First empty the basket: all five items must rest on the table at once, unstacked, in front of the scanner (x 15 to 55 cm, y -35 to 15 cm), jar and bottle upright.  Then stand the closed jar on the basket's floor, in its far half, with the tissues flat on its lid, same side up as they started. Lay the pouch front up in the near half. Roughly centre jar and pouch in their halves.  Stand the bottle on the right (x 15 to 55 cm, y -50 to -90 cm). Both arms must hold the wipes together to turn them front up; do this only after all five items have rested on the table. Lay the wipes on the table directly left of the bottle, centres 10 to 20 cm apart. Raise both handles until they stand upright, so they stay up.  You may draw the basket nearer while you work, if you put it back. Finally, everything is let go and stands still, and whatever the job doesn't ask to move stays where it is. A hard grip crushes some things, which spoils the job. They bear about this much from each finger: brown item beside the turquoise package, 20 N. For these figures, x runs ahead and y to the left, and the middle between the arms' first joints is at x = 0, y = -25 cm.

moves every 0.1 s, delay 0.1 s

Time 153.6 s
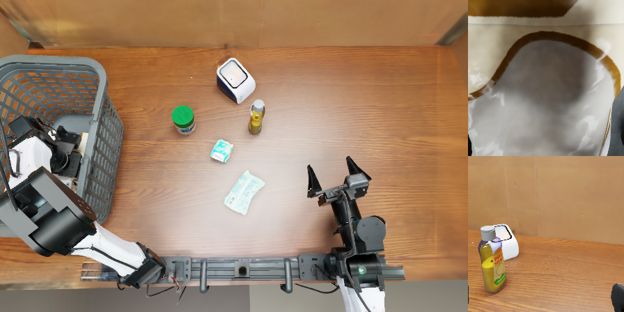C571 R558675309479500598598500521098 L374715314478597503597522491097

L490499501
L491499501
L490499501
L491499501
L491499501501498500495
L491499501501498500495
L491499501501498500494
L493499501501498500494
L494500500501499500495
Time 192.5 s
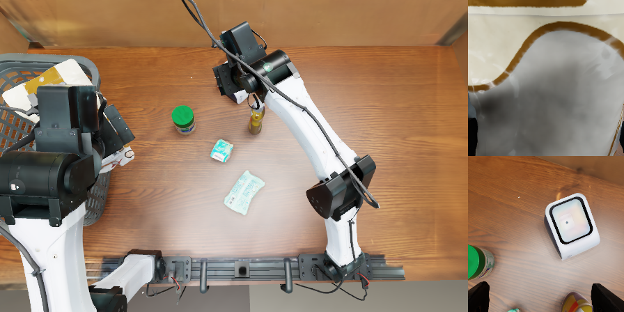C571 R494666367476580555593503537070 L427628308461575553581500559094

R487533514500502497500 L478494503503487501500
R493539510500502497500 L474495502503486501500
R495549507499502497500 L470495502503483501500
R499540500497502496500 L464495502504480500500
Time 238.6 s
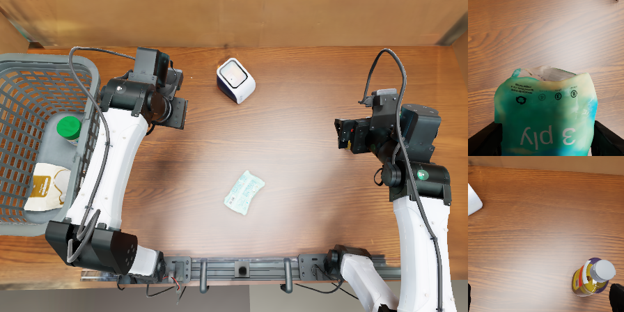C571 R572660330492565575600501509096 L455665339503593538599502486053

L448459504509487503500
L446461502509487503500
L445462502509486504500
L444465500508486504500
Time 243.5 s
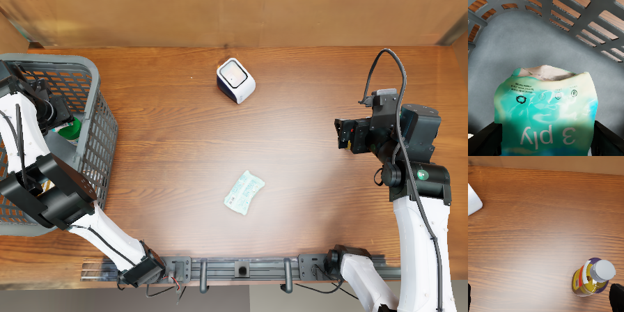C571 R572660330492565575600501509096 L376692344487596523589501546053

L503513496497501497500
L503510498
L502508499
L502508499
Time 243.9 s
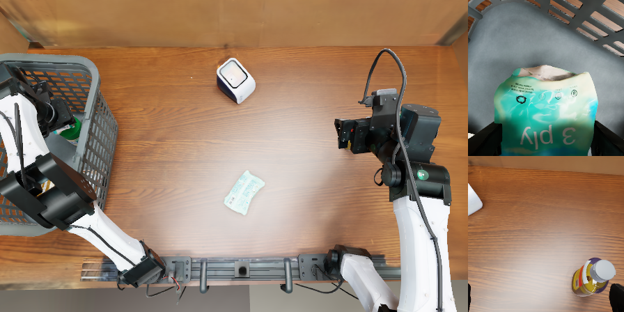C571 R572660330492565575600501509096 L377694343489597522589500546053

L501507499
L501506499
L500505500
L500502500
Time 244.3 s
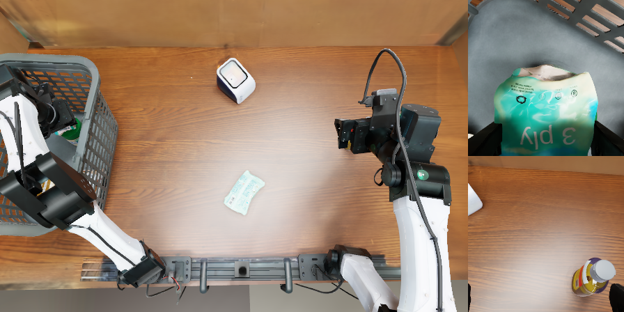C571 R572660330492565575600501509096 L377695343490597521589500546053

hold
hold
hold
L500499500500500500527
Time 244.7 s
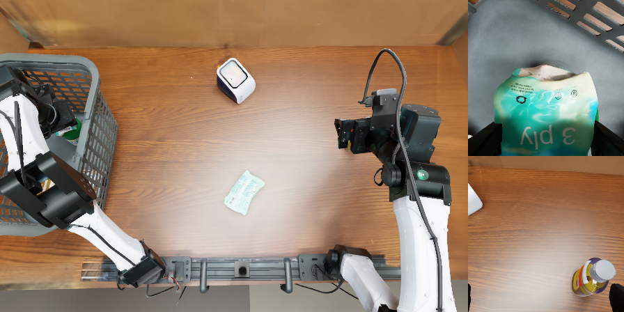C571 R572660330492565575600501509096 L377696343490597521589500546053

L500499500500500500527
L500499500501500500514
hold
hold
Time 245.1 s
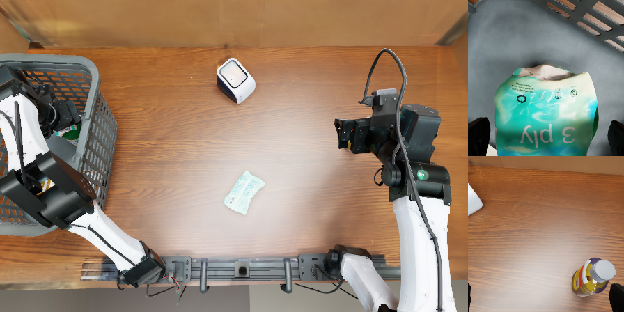C571 R572660330492565575600501509096 L377696343490597521589499546079

hold
L499474500
L500450500
L501429502506498505500
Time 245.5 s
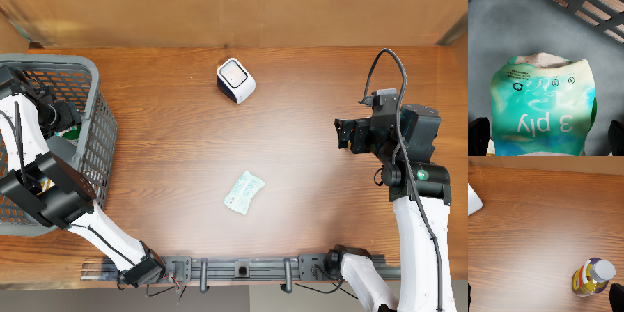C571 R572660330492565575600501509096 L379691340493598517589498546079

L502424503511497509500
L512425495512495508500
L517414492516493510500
L513429495515494509500
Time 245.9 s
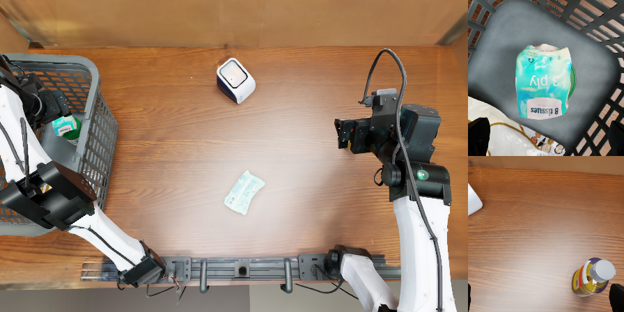C571 R572660330492565575600501509096 L380673339488596524588499548079

L521431494515494509500
L529436491515493507500
L544438488514496506500
L554441483513498505500
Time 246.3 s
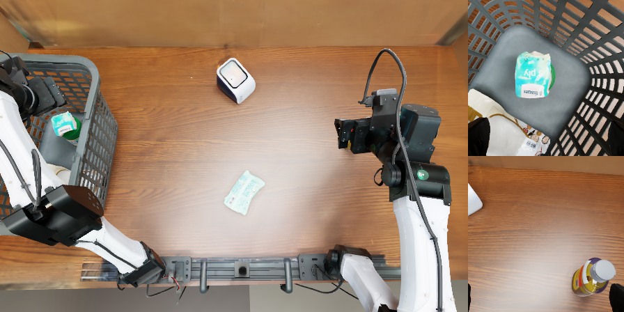C571 R572660330492565575600501509096 L386657339482591536586497550079

L553458483508500504500
L547476484504501502500
L542487486501502502500
L529492489
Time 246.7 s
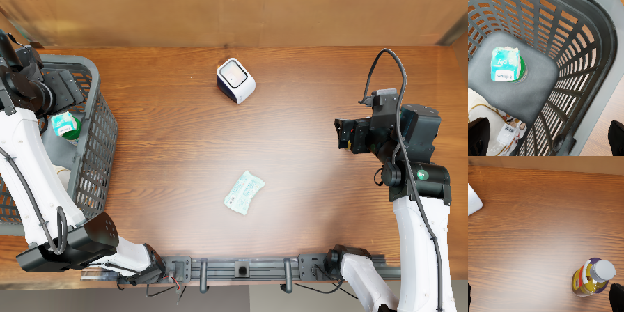C571 R572660330492565575600501509096 L406644334482587546589495545079

L530493488500502502500
L533494486500503502500
L541495484500505502500
L531493486501503502500
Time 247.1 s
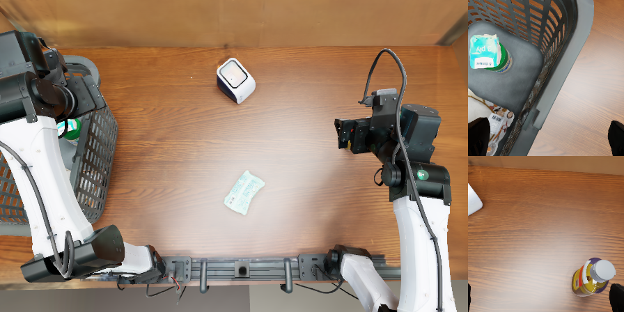C571 R572660330492565575600501509096 L418645332485588545592496539079

L529497486500504502500
L531502486498505502500
L538505485497507501500
L528502487498504501500
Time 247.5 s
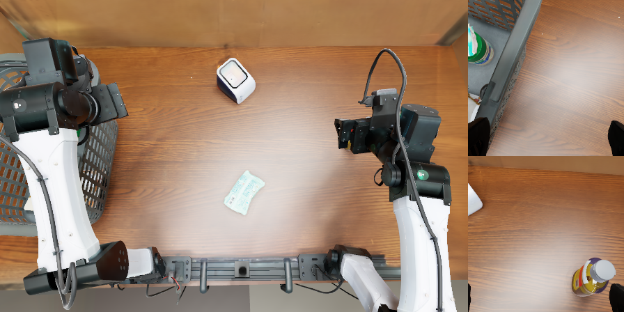C571 R572660330492565575600501509096 L429647329490589544595496530079

L526504486498504501500
L529508486498505501500
L535511485497507501500
L525506488498504501500
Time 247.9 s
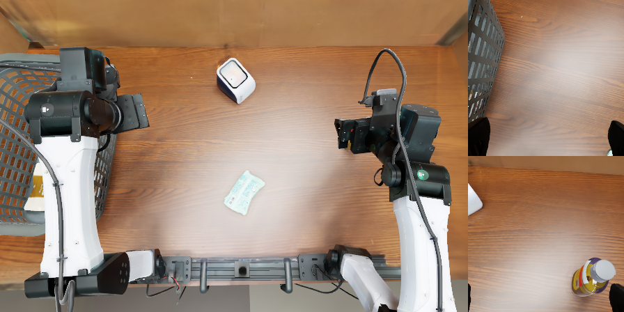C571 R572660330492565575600501509096 L441651325495592540598497520079

L523507488498504501500
L526510487498505501500
L532514485497507501500
L523508489499504501500
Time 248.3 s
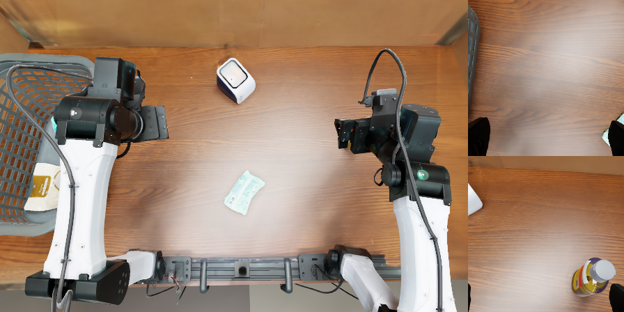C571 R572660330492565575600501509096 L451657321499594534599497511079

L522509489499504501508
L525511488499505501508
L531515486497507501500
L522509489499505501500
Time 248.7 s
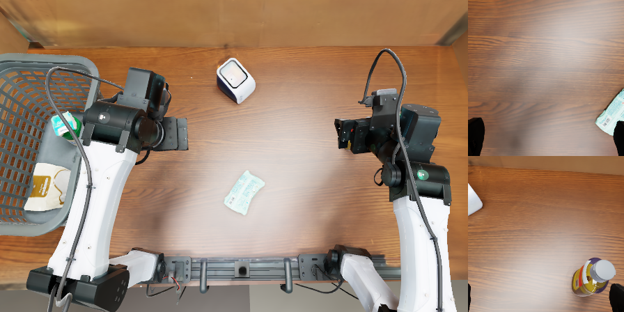C571 R572660330492565575600501509096 L460663318502596529600497502087

L522510489499505501500
L525513488499506501500
L531516485498507501500
L522510489499505501500
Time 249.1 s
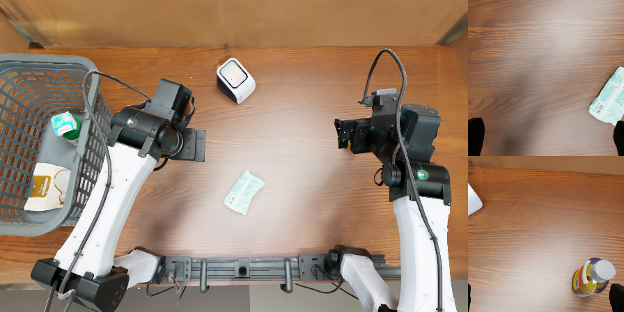C571 R572660330492565575600501509096 L470669314504597524600498492087

L522512489499505501500
L525516488499506501500
L530521485498507502500
L521515489498504501500
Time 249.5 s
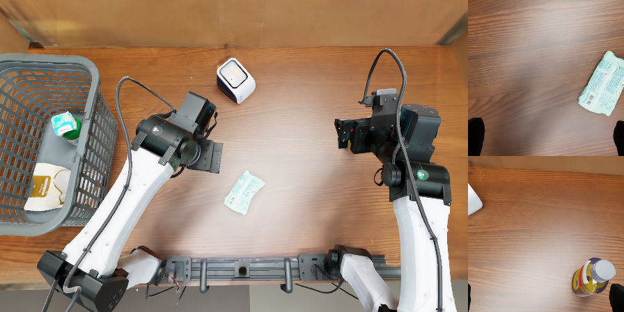C571 R572660330492565575600501509096 L479674309506598521598498482087

L521516489498504502500
L525520488498505502500
L531525484497508502500
L521519488498505502500
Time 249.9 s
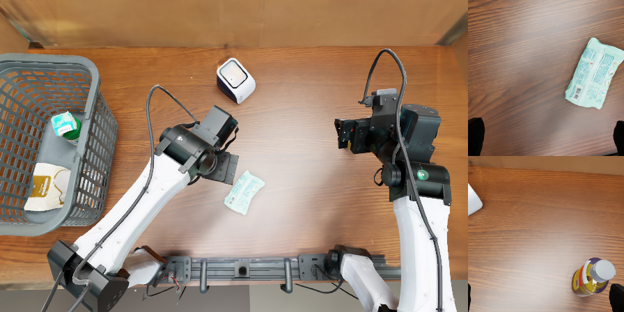C571 R572660330492565575600501509096 L487681305507598517596498473087

L520520488499504501500
L523522487499505501500
L527527483498506502500
L520521487498504502500
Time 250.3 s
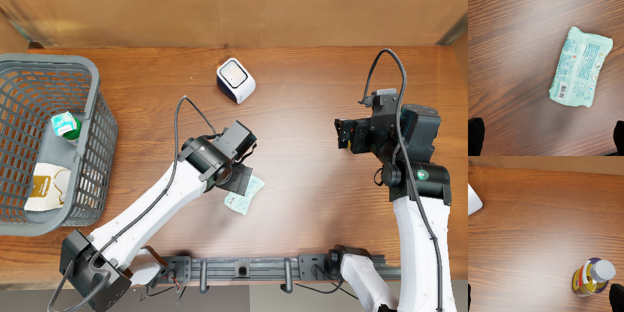C571 R572660330492565575600501509096 L495688301508599515594498465087

L518523488499503501500
L519527489500503501500
L520532486499504502500
L514527488499503502500
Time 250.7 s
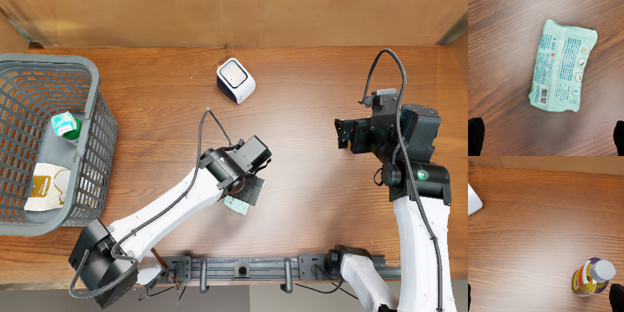C571 R572660330492565575600501509096 L502697297509599514591497459087

L508523492
L504520495
L502520496
L501518496
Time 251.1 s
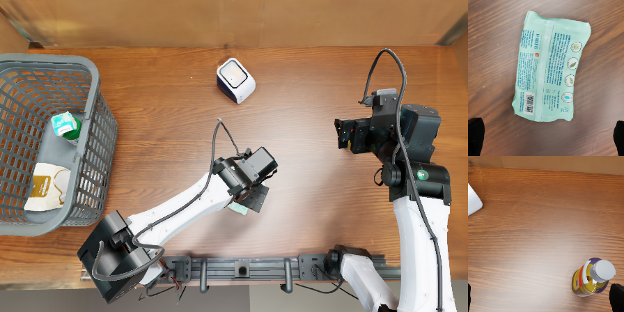C571 R572660330492565575600501509096 L504704295509599513591497458087

L501515497500500502500
L501512497
L501511497
L501510497
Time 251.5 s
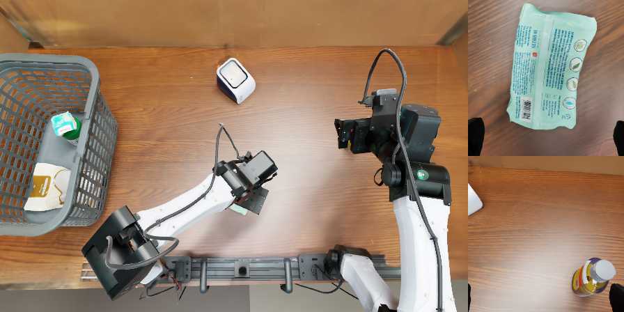C571 R572660330492565575600501509096 L505708295509599513591497458087

L501510498
L501510498
L501507498
L500505498
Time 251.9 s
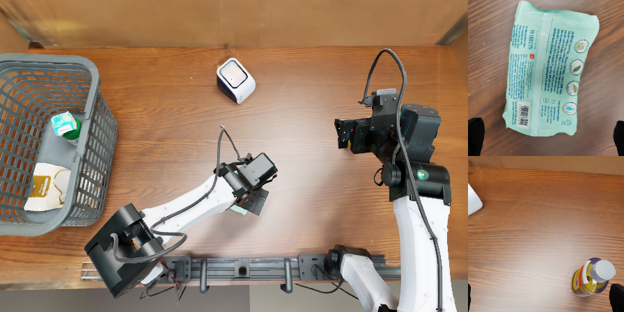C571 R572660330492565575600501509096 L505711295509599512590497457087

L501502498
L500502498
L500502498
L500502499
hold
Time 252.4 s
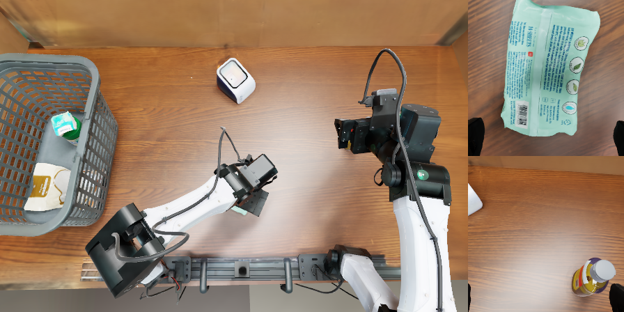C571 R572660330492565575600501509096 L505711294509599512590497457087

hold
hold
hold
hold
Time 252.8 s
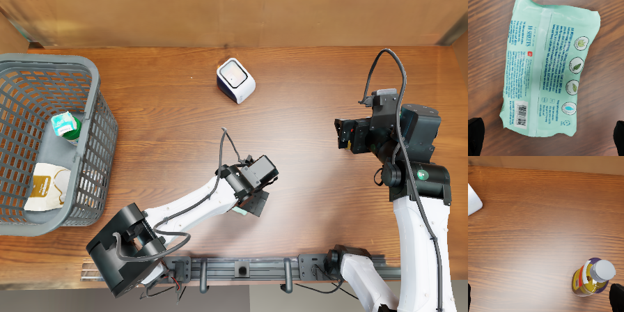C571 R572660330492565575600501509096 L505712294508599513591498458087

hold
hold
hold
L499510500500508500500
L498520501500516500500
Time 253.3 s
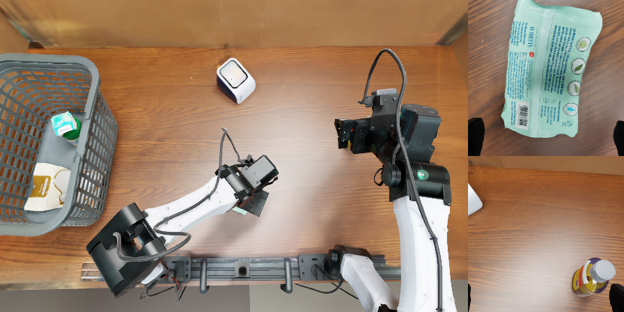C571 R572660330492565575600501509096 L505712295509599514590498457087

L496526499499516501500
L496524498498512501500
L497519499498507500500
L498512499498504499500
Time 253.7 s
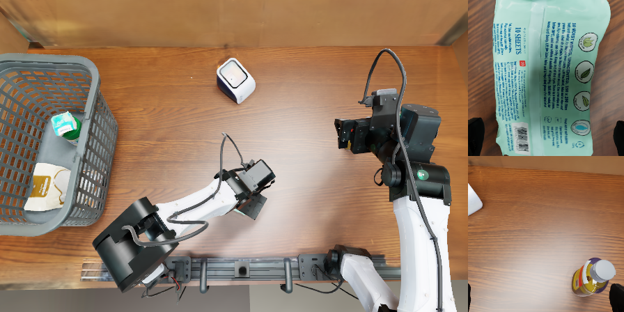C571 R572660330492565575600501509096 L504721294509599514584500446087

L499509499497503499500
L500508500498502499500
L500506500
L499504500
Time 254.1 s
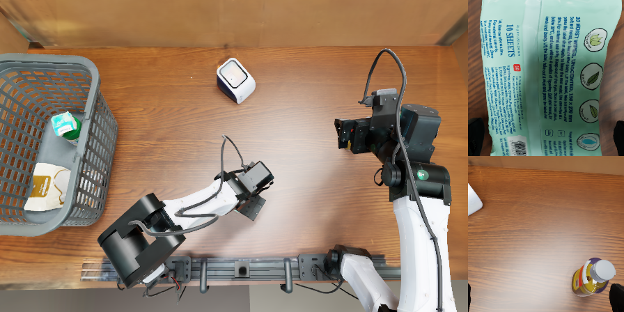C571 R572660330492565575600501509096 L504724294508599514584500445087

hold
L500500500498501498495
L500500500498501499495
L500499500498501499494
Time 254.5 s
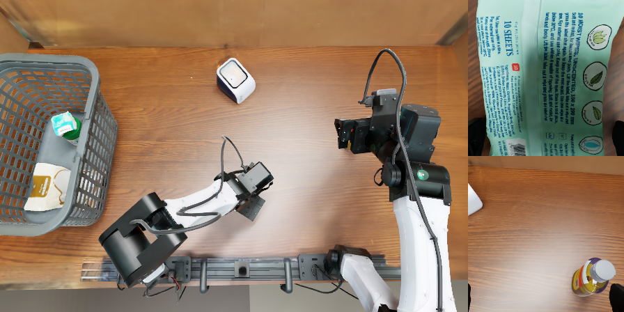C571 R572660330492565575600501509096 L504724294509599513584500445083

hold
hold
hold
hold
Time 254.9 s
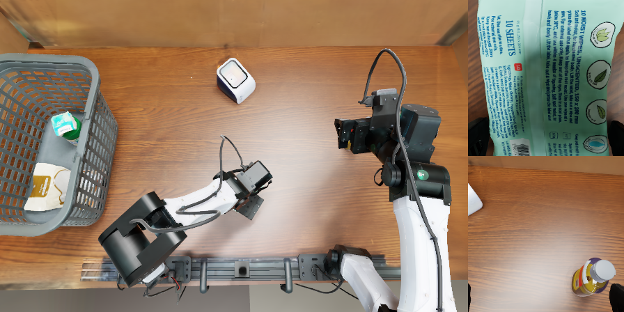C571 R572660330492565575600501509096 L504724294509599512583499444080

hold
L501499502500500499495
L501499502500500499495
L501499502501500499493
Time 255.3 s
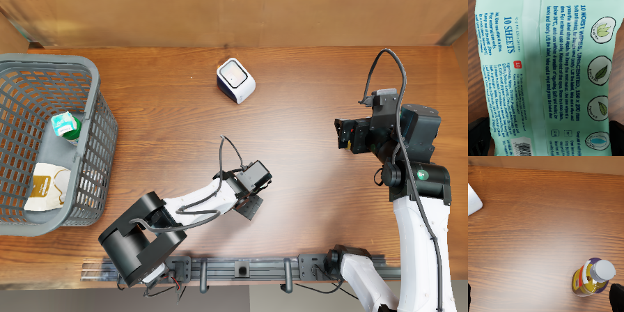C571 R572660330492565575600501509096 L504724294510599511583498444077

L502499501501500500495
L501499501501500500493
L501499501501500500507
L501499501
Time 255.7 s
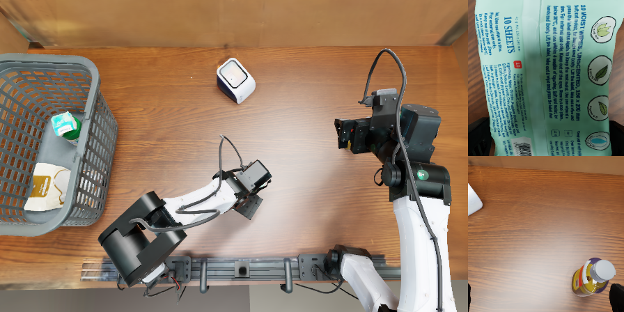C571 R572660330492565575600501509096 L504724294510599511583498444076

L501493501
L501487501
L502487501
L505488503
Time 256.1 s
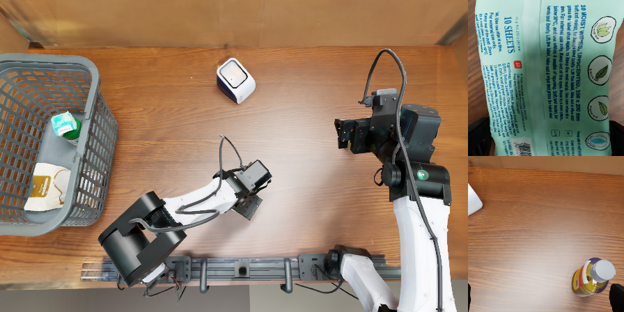C571 R572660330492565575600501509096 L503724293508599510583499444076

L506489504502500497500
L505489504502500497500
L506489504502500497500
L505489504503500497500
L505490504503500497500
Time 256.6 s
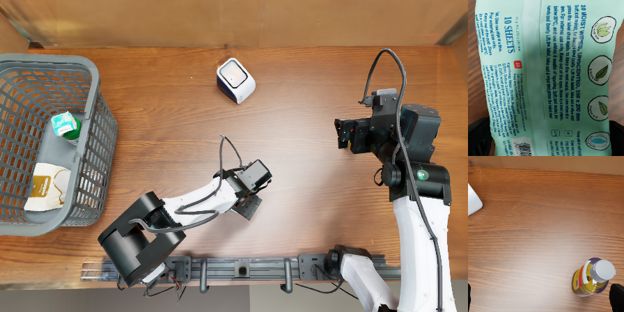C571 R572660330492565575600501509096 L503723293508599510583499444076

L503493503
L502497501
hold
hold
